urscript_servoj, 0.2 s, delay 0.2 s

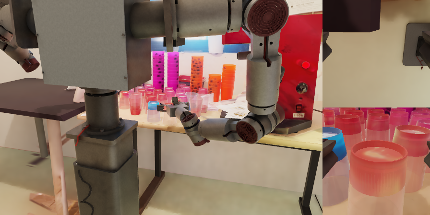R joints 105 -86 -131 -66 82 -23 -62, 445 -58 96, 86 50 -12, 51 -86 3, 81. L joints 36 47 -64 -114 -80 130 -69, 308 471 184, -3 1 -100, 0 -100 -1, 82. Camera -682 -428 456, 89 33 -30, 34 -94 -1
servoj([1.8399, -1.4963, -2.2843, -1.1558, 1.4236, -0.4054, -1.0887]) # right
rq_move(5) # right
servoj([0.6283, 0.8255, -1.1239, -1.9839, -1.4046, 2.2755, -1.2118]) # left
rq_move(2) # left

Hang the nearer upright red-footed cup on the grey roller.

servoj([1.7684, -1.5180, -2.1863, -1.2567, 1.4680, -0.3325, -1.2284]) # right
rq_move(1) # right
